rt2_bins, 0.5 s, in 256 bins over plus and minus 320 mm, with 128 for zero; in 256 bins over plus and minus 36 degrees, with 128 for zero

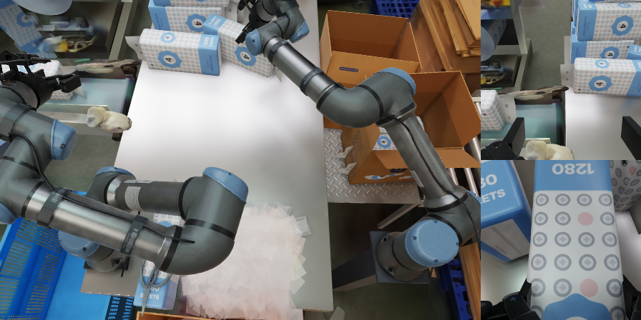R 838 56 461, 23 48 -84, 89 -45 -1, 74. L 375 526 748, 85 -1 -52, -2 -100 -1, 88. Camera -201 27 1415, 44 2 -90, 3 -100 -1

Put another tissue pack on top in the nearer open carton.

0 128 128 132 128 128 128 156 128 128 128 128 128 128 0
